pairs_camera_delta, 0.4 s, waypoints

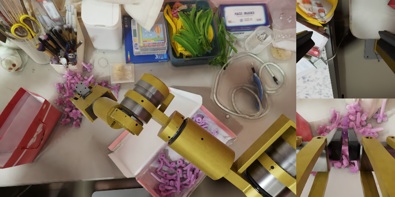R -229 -22 707, -51 -17 84, 71 -63 30, 8. L -568 191 558, -6 31 95, 100 -1 7, 91. Camera 774, 6 -28 -96

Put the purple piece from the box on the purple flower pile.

R: position x=-2 y=+3 z=+4 rotation rx=+0.0 ry=-0.2 rz=-0.2 grip=-1 | L: position x=+0 y=+0 z=+0
